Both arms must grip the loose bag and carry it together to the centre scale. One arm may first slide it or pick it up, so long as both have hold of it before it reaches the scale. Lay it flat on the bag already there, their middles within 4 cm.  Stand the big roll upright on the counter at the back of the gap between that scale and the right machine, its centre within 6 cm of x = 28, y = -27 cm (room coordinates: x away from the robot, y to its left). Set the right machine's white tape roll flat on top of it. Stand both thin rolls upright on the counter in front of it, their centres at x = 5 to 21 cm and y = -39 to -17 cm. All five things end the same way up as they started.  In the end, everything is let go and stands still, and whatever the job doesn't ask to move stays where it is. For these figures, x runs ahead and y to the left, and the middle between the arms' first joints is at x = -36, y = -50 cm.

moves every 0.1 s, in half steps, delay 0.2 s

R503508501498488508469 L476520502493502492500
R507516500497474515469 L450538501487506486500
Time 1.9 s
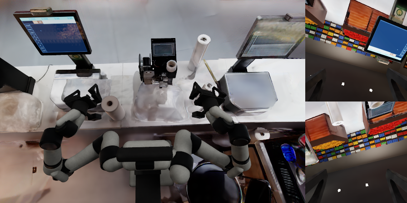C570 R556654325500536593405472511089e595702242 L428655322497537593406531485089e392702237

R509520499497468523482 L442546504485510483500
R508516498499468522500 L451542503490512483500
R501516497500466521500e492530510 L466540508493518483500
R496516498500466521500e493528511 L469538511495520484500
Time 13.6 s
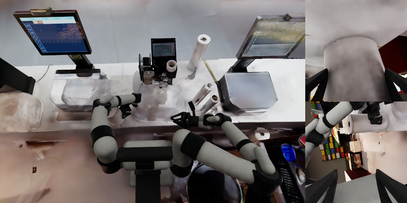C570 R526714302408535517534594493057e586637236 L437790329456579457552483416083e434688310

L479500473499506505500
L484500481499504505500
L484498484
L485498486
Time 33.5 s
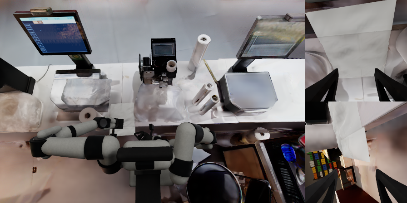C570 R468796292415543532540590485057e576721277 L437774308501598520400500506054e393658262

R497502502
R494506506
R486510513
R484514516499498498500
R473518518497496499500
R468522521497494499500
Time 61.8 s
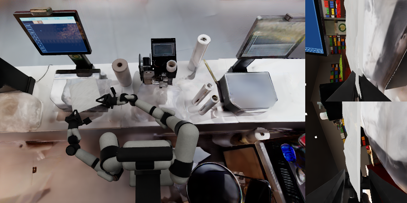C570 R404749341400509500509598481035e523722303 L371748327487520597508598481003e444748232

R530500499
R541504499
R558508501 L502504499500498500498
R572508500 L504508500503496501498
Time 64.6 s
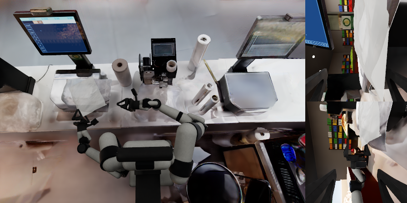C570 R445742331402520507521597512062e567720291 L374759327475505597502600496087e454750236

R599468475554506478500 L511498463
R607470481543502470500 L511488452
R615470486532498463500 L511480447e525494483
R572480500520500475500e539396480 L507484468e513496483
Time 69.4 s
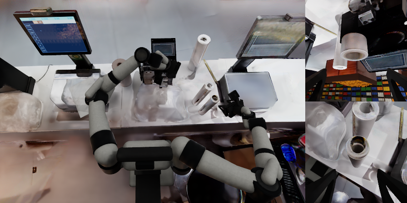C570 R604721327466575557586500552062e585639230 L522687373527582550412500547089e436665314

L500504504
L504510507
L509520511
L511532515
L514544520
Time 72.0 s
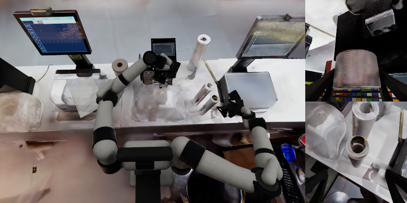C570 R604721327466575557586500552088e585639230 L528703382527582551412500547060e444676317

L500500500500500500491
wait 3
R499506503 L499492498
R497510506 L499486498
R494524513 L496470498
R492534518 L493456500
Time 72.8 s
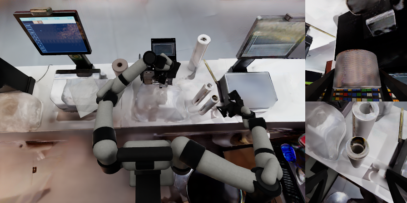C570 R604721328465575557585500552089e586640231 L528703382527582550412501547060e444675317

R487546521 L479444503503496501490
R485550525 L459446505
R483550526 L419464515503488501490
R481550527 L391480520503482501490
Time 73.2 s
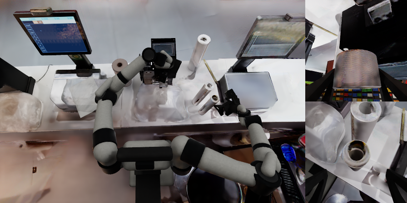C570 R602727332465574557585500552089e588641236 L527696381528582550412501547060e443671316

R482544524 L372490523503478501490
R484542521 L366496525503478501490e420516475
R490534515 L367496522501478502490e427518473
R493530511 L370502520500480500490
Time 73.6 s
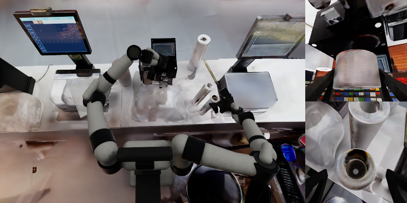C570 R598735338465574557585500553089e591644244 L507691384522582554407500538060e430669313

R494520506 L373504521500482500490
R496514505 L374506522500482500490
R501508502 L384516528500482500490
R502506499 L389524532503482501490
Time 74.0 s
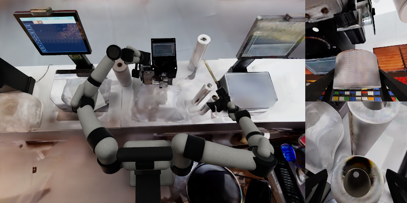C570 R597739341465574557585500553089e592646248 L482692389514581556403500524060e418672307

R503504498 L396538540503480501490e481544490
R502504499 L396548544501478502490e491550496
R502504499 L407562547498480501490
R501504497 L422564545499482498490
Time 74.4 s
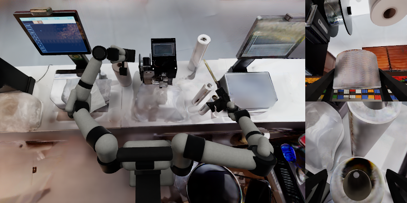C570 R596740341465574557585500553089e592646248 L460696396506580560401499510060e412677304

L438566541501486497490
L448570535502492499490
L468582525
L478586518
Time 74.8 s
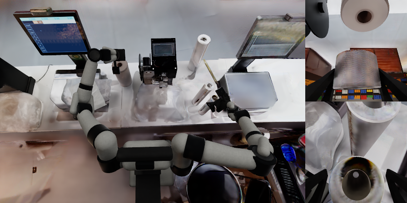C570 R597740341465575557585500552089e592646249 L443709406498580561400499498060e413686304

L488582512
L488572512
L493554508
L502540503
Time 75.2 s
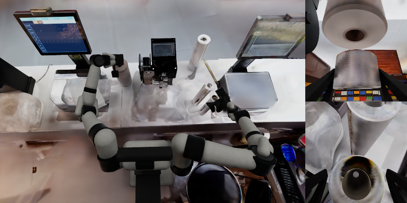C570 R597740341465575557585500552089e592646249 L438726409498580560400499498060e415695304

L504524502
L504518502
L502510503
L502506503
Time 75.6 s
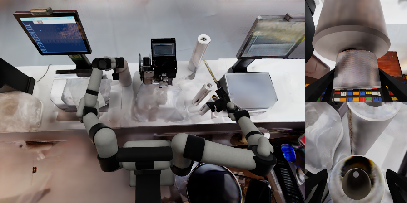C570 R597740341465575557585500552089e592646249 L437734410498580560400499497060e415698303

L501504502
hold
hold
hold
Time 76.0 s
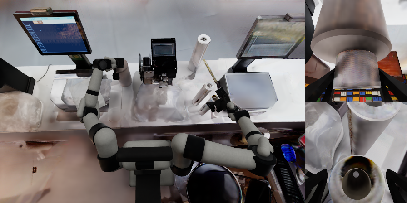C570 R597740341465575557585500552089e592646249 L437735410498580560400499497060e415699303

L504498502
hold
hold
hold
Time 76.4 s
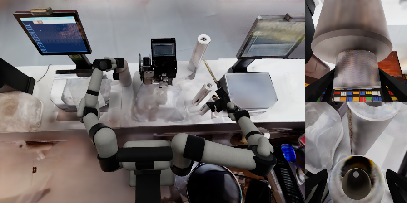C570 R597740341465575557585500552089e592646249 L438735410498580560400500497060e415699303

R500500500500500500460 L500500500500500500522
R500500500500500500460 L500500500500500500522
R500500500500500500464 L500500500500500500516
R500500500500500500485
R500500500500500500488
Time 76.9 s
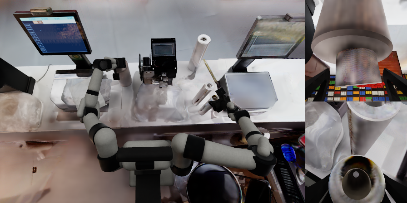C570 R597740341465575557585500552053e592646249 L438735410498580560400500497079e415699303

R501500502500500500488
R500500500500500500488
L500496496
L501494490
L500486477
L493484467
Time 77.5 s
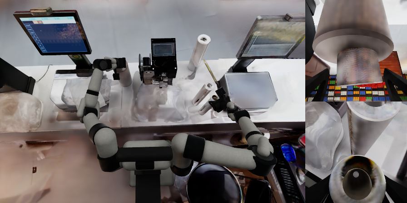C570 R597740341465575557585500552052e592646249 L439735410499580561400500498080e415699302

R500492500 L483476455
R502486499 L478472446
R497468499 L463468436
R500452500 L445470433
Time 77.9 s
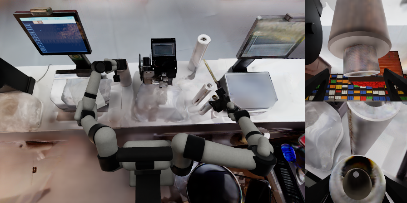C570 R597740340465575557585500552052e592646248 L440730403500579561400501498081e410700298

R499426505 L420470426496498505500
R495410507506500499490 L409470423496498505500
R465414500506488499490 L400470420496498505500
R444424491504480500490 L402472419496498505500
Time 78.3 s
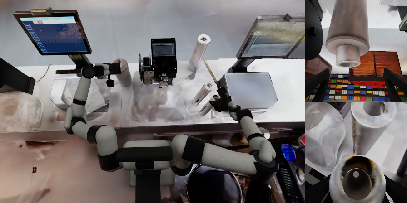C570 R596733339465576555586502552052e590644243 L431722390501580560400502498081e399698287

R409440483503470498490 L405476416496500505500
R392448482503464498490 L409478416493500504500
R380464484504470500490 L411484415490500503500
R379476487502478499490e492486491 L416484415492502502500
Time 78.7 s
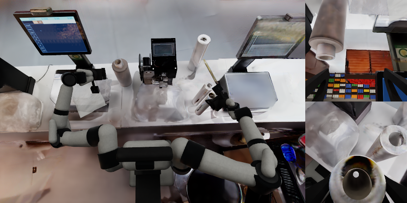C570 R582721336457575550577502564052e588641235 L411713375499579561400501497081e389692272

R377484491503482498490e497488502 L422486423494502501500
R378496490502482499490 L428490428493500500500e497510460
R377504484497484499490 L443488443e497500467
R370496492502480499490 L451490452
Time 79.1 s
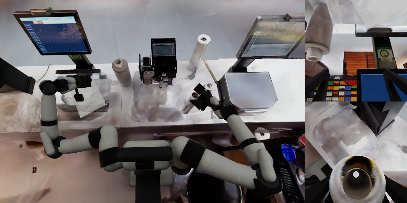C570 R556716333449574544565500576052e587639234 L395707360498581559400500497081e386692262

R364490494503478501490 L467494468
R366488497503480501490 L474496478
R366490500503480501490 L490500487
R365492502503480501490 L493500492
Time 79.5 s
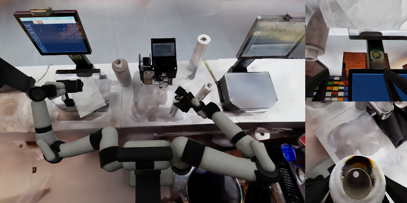C570 R531718331445575536556501583052e590642242 L386705352499581558400501497081e386693257

R364494505501480502490 L497500495
R362496506501478502490 L496496498e497482488
R363498511501478502490 L496496498e497480488
R368498517502480499490e450534636 L497504499
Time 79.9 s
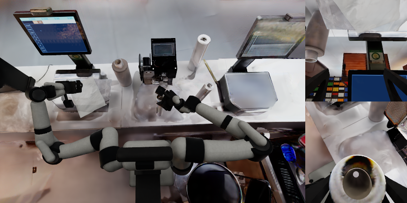C570 R506717332441575530545500589052e591648263 L385705351499582558400501497081e386692256

R372498523501480502490e435528626
R375494529503480501490
R386496543504488500490 L503496501
R392500549503494501490
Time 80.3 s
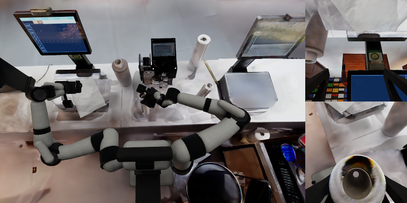C570 R481719336437575522534501594052e582657289 L385705350498582557400500497081e385690254

R402504562502500503490 L501496502
R410506569501504502490 L502496503e500486493
R419508575501506502490 Le499486491
R420508577501506502490 L500508500
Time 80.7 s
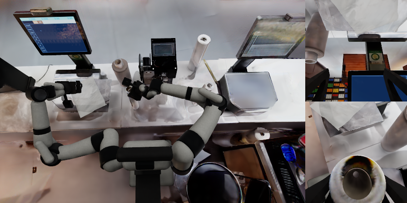C570 R462721348437575522533500594052e566664306 L385704350499582557400500498081e385690254

R420506581501506502490 L501508497
R421508579503506501490
R427516570504508502490e416538523
R435526563503508505490e424544517
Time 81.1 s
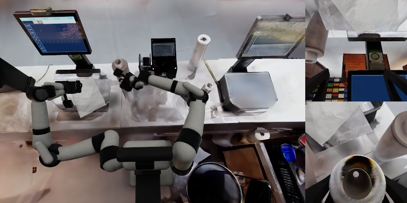C570 R449725365440575526539500592052e550670315 L385705350498582557400500497081e385688253

R451540552501512506490
R464548542502514508490
R475536529503510505490
R482524517
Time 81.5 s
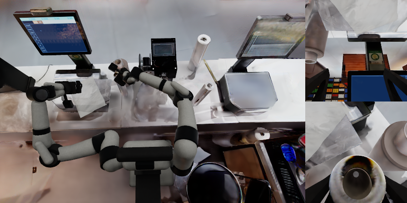C570 R439733378441574532547500588052e536677318 L385705350498582557400500497081e385688253

R487512510
R490508503
R492504502
R494502501
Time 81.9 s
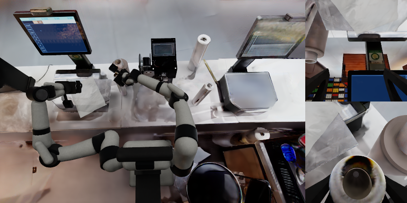C570 R438740381441573534551500586052e532682318 L385705350498582557400500498081e385688253

R494498501
R496498500
R496496500
R497496502
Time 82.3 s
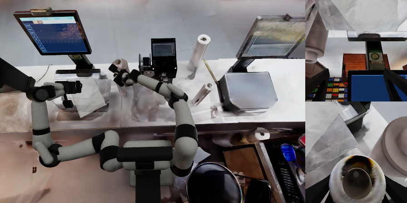C570 R437740381441573534550500586052e531682318 L385705350498582557400500497081e385688253

R497498502
R497498502
R496498500
hold
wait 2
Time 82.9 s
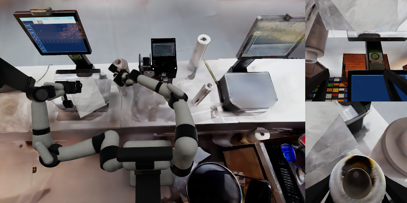C570 R436740381441573535550500587052e531682318 L385705350498582557400500497081e385688253

hold
R500498500501500502534
R500498500501500502534
R504502500500500500526
R504502500499500498507
hold
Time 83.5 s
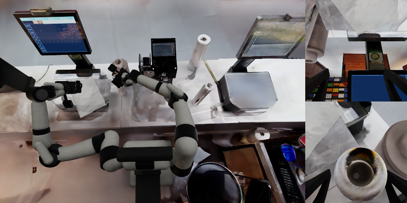C570 R436740381440572535550500587081e531682318 L385705350498582557400500497081e385688253

hold
hold
R503496498
R507492496
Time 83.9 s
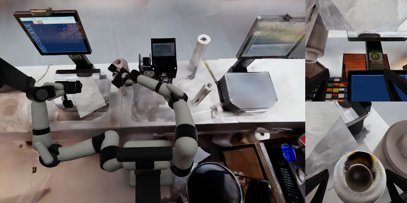C570 R436740381440572535549500587085e531682318 L385705350498582557400500497081e385688253

R517482493
R524474490
R532460488
R538454482
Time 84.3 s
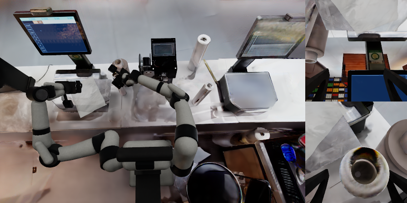C570 R437738379439572533548500588085e534682318 L385705350498582557400500497081e385688253

R544452465500498500500
R550456450501496497500
R555462431500490496500
R556468417500486496500
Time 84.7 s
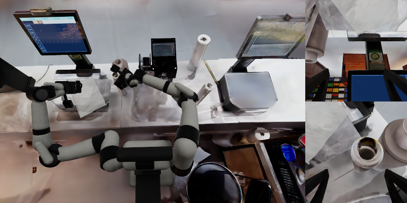C570 R443729372438572532547500588085e544678317 L385705350498582557400500497081e385688253

R562472413497486495500e580474470
R571472415499488494500e580472463
R581476420
R589478423499504498500
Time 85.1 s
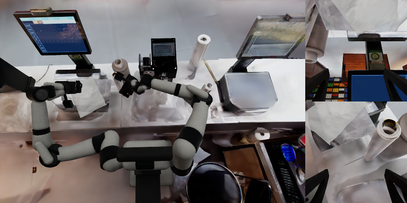C570 R453722354437573524536500593085e559672312 L385705350498582557400500497081e385688253

R601486427499508498500
R607484433500508500500
R618488448500512500500
R622490455499514498500e574424364
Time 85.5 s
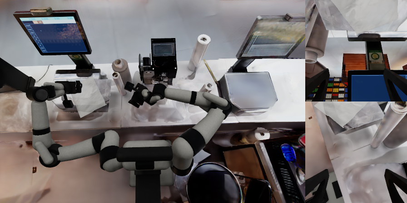C570 R471718336437574524535500594085e576665299 L385705350498582557400500497081e385688253

R628494469501520497500e556418347
R632486483503522498500
R636486490504524500500
R637490489502524499500
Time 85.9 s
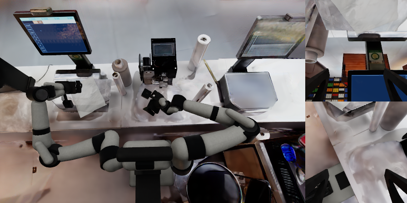C570 R494716326440575528544502590085e590652272 L385705350498582557400500497081e385688253

R634482496504524500500
R631484495504524500500
R628494497502524499500
R625494508503522498500
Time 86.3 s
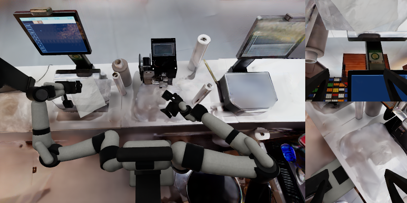C570 R520715323444575537556501583085e589642241 L385705350498582557400500497081e385688253

R623498521502520499500
R615500526501518502500
R610502538502518499500e503506501
R604504543502518499500e510504517
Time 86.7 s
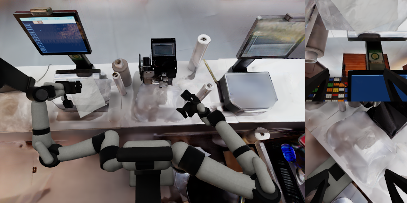C570 R544715325450575544567501574085e585641226 L385705350498582557400500497081e385688253

R595502551503514501500
R589502553501514502500
R594514547498516501500
R591510549499516503500
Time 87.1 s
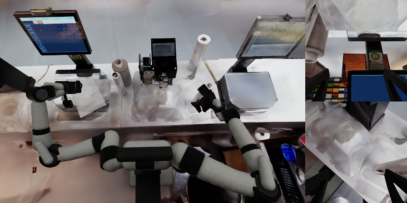C570 R566715334457575551576499565085e586641229 L385705350498582557400500497081e385688253

R586508547499514503500
R576508543501512502500
R560506535501510502500
R549506529499508503500
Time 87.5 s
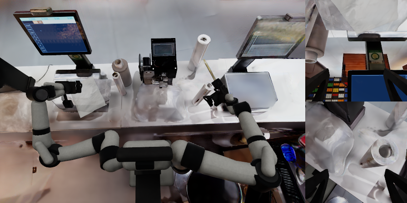C570 R586717343463575555582499557085e589641238 L385705350498582557400500497081e385688253

R532502523500506504500
R521502516
R507502508
R503498505
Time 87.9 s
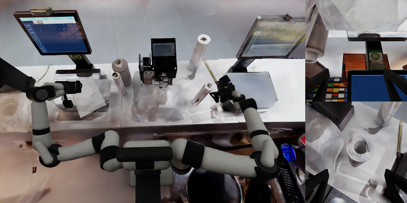C570 R595718348466575557585499552085e590642243 L385705350498582557400500497081e385688253

R499498505
R499498505
R499498505
R500496504
hold
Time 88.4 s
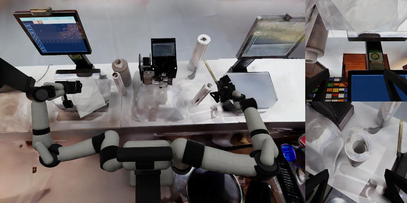C570 R596718349465575556585500552085e590643244 L385705350498582557400500497081e385688253

hold
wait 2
R499506503500500500505
R497510506500500500505
R495522512
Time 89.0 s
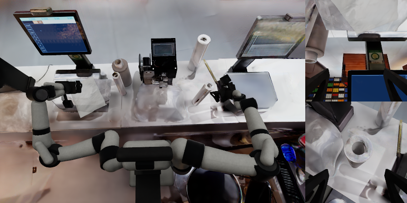C570 R596718349465574557585500552086e591643245 L385705350498582557400500497081e385688253

R495530519
R491542524
R487548529
R484548528
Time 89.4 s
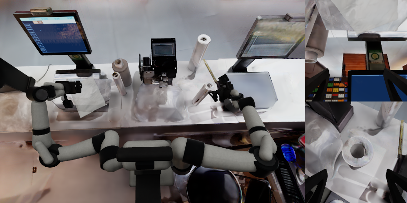C570 R595722352465574557585500552089e591644248 L385705350498582557400500497081e385688253

R482546529
R484538528
R486536524
R489528518
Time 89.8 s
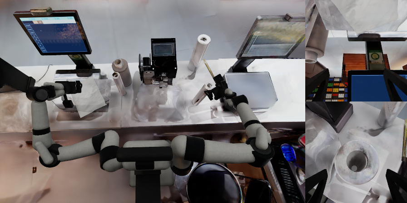C570 R592731358465574557585500552089e593648256 L385705350498582557400500497081e385688253

R493524516
R495514512
R496510509
R500504504
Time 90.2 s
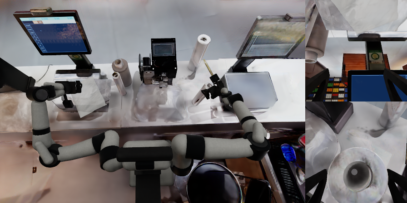C570 R589737361464575556585501553089e593651261 L385705350498582557400500497081e385688253

hold
hold
hold
R503500501501502497460
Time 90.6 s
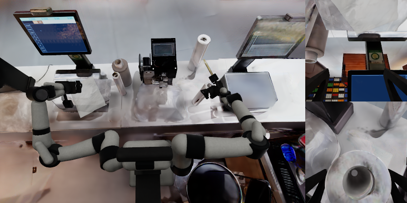C570 R589738362464575556585501553089e593651262 L385705350498582557400500497081e385688253

R503500501501502497460
R500500500500500500474
R500500500500500500487
R499500498500500500487
